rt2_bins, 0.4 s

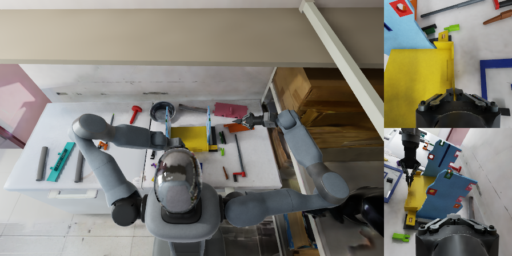R 504 -273 241, 35 76 -55, 89 -10 44, 0. L 415 -9 46, 23 -51 -82, -96 -1 -27, 5. Camera -174 -43 1177, 56 1 -83, 1 -100 -1

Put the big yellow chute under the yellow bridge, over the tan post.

0 128 128 128 128 128 128 255 126 128 119 128 115 128 255
